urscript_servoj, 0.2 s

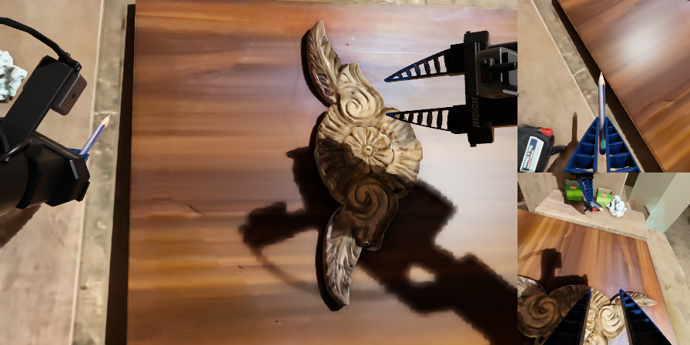R joints -30 -45 17 -106 90 -70 23, 379 -38 185, 11 81 -57, 97 5 25, 37. L joints 9 61 14 -118 -103 -73 -75, 322 340 116, 37 -31 -88, -49 -86 10, 7. Camera 153 202 719, 24 -13 -96, -3 -99 12
servoj([-0.5322, -0.7879, 0.2942, -1.8540, 1.5664, -1.2168, 0.4094]) # right
rq_move(162) # right
servoj([0.1649, 1.0624, 0.2422, -2.0605, -1.7906, -1.2682, -1.3032]) # left
rq_move(236) # left

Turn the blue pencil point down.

servoj([-0.6389, -0.7443, 0.3705, -1.7881, 1.5711, -1.2214, 0.3381]) # right
rq_move(163) # right
servoj([0.0548, 1.0972, 0.1844, -2.0505, -1.7201, -1.3069, -1.3022]) # left
rq_move(255) # left
